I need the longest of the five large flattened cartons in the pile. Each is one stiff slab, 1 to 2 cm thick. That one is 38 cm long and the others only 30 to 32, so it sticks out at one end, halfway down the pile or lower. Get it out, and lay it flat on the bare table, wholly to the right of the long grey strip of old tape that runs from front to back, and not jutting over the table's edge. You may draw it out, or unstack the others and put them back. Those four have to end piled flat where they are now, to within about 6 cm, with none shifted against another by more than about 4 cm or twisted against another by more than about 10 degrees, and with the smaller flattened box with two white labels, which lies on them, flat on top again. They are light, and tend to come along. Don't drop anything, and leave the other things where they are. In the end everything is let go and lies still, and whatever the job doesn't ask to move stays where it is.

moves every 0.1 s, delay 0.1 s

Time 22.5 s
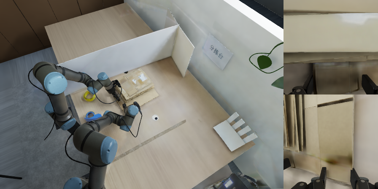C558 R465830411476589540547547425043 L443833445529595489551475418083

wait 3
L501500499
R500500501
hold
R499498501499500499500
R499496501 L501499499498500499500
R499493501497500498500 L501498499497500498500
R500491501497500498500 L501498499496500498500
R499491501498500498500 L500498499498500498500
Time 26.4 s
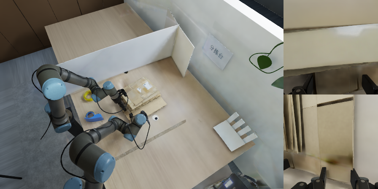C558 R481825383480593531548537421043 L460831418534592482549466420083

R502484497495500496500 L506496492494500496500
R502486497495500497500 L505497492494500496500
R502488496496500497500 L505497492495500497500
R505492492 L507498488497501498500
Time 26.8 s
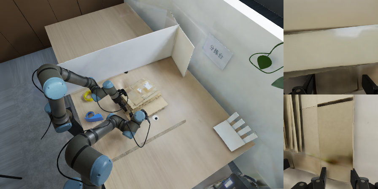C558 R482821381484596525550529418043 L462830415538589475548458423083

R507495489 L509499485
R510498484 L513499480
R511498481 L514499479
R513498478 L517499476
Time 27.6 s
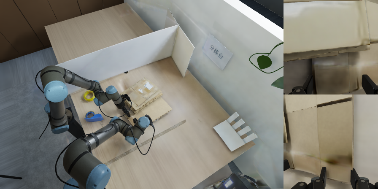C558 R492820367486596523550527418043 L471830400538588473547456423083

R518498470 L521499468
R516498473 L520499471
R514498476 L517499473
R511498480 L515499478
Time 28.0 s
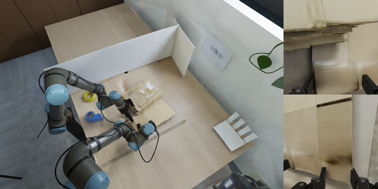C558 R498820356486596523550527418043 L478830389538588473547456423083

R509498483 L513499481
R507499487 L511498485
R506499488 L510498486
R503499493 L507498491
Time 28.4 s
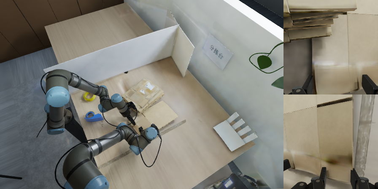C558 R502820349486596523550527418043 L482830382538588473547456423083

R500499498 L504499495
R499499501 L502499498
R499499501 L502499499
R499499501 L501499499
R499499501 L501499499
R499499501 L501499499
R499499501 L501499499
R493499502 L496498499
R487499503 L490498500
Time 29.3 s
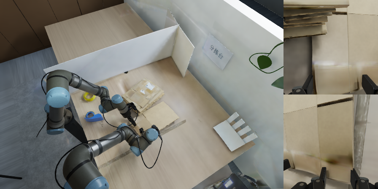C558 R503820348486596523550527418044 L482830381538588473547456423083

R480498500 L483498497
R479498496 L482498493
R477498491 L480498488
R478499490 L480498486
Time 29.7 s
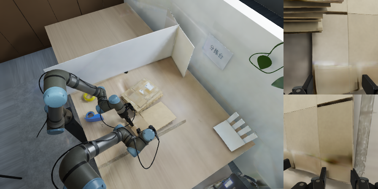C558 R496820347486596523550527418044 L476830380538588473547457423083

R480498488 L483497485
R483498487 L486497484
R490498486 L493497483
R495499486 L498498483
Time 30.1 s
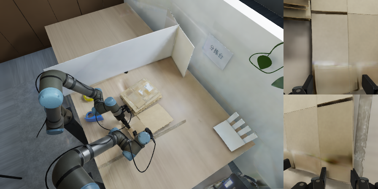C558 R490819342486596523550527418044 L470830375538588473547457423083

R502499487 L505498483
R505499487 L508498484
R509496486501499503500 L512493484501500501500
R510492486502499504500 L513488483501500503500
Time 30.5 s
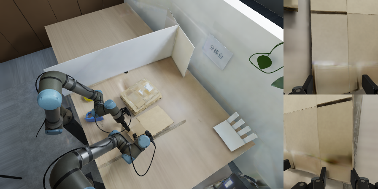C558 R491820337485596523550527418044 L470830370538589474547457423083

R513489486503500507500 L515482483502500506500
R514489487503501507500 L516479484502500506500
R517491487504500508500 L519479485503501506500
R518494487504500507500 L520483485503501506500
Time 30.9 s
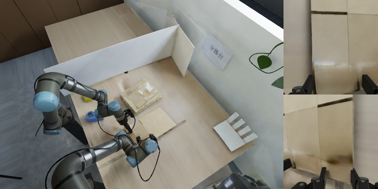C558 R496816331478594526548534419044 L475825364531592476551463422083

R521499484504500505500 L525489482503501504500
R523502482503501503500 L527496479503500502500
R526503479 L530499475
R528501478 L530499473
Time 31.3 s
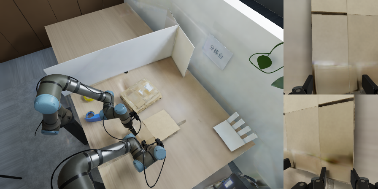C558 R504816324473592530545539420044 L484822358526594480552469421083

R529500475 L532499471
R529500473 L532499469
R528500470 L532498466499501500500
R527500468 L531498464
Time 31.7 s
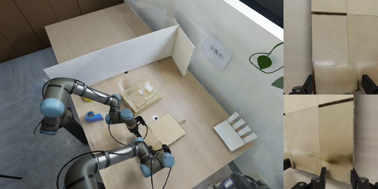C558 R516816314473591530545540420044 L495822348526595480552469421083

R525500465500501501500 L530498462499502499500
R524500464 L529499461
R521500464500502501500 L526499460500502499500
R520501464 L525500460
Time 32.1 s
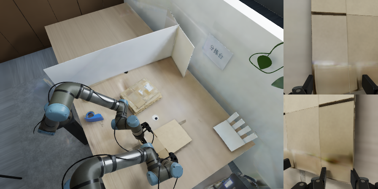C558 R525816301473591530544540419044 L505822335526594479551469420083

R517503466501502500500 L522502462500502499500
R516506469 L521504465500502498500
R513509472502502499500 L518506468501503498500
R513512473502501499500 L518508469502502498500
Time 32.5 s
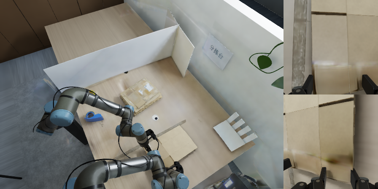C558 R532817288475591532543540419044 L513823323526594480549469419083

R511515475503501498500 L516510471502502498500
R510517477504501499500 L515512473503501498500
R506517483505501499500 L511512479503502498500
R504518488505501500500 L508512484504501498500
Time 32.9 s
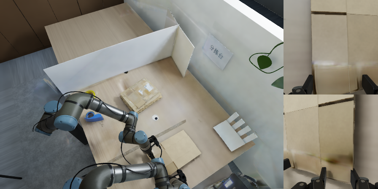C558 R537822278478591535542542420044 L518828314527595483547471417083

R501516495504501500500 L505511490503501498500
R500516496504501500500 L505509492503500499500
R499511499503500500500 L503506495
R499508501 L502504495502501499500
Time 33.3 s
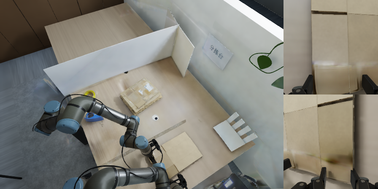C558 R538828275479589540542545421044 L520832311528595487546474415083

R498504502 L501501496
R498502502 L501501496
R498501502 L501499497
R498500502 L501498497
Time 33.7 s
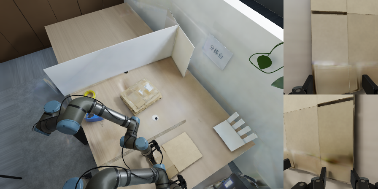C558 R538830275479589540542545422044 L520833311528595488546476414083

R498500502 L501498497
R498500502 L501498497
R498500502 L501498497
R498500502 L501498497
R500500498501500501506 L499498500
R502500494501500501506 L497498504
R503493493501500501511 L496491506
R503486494500500500506 L497486508
R501469497500500500517 L498470505
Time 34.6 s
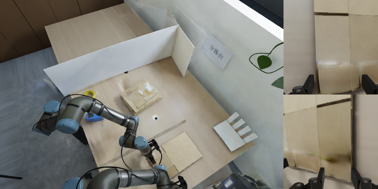C558 R539829274478588541542547422052 L519832312529595488545475414083

R501457498500500500512 L498459504
R501447498500500500526 L499447503
R501446499500500499516 L500444503
R500454499500500499520 L501452502
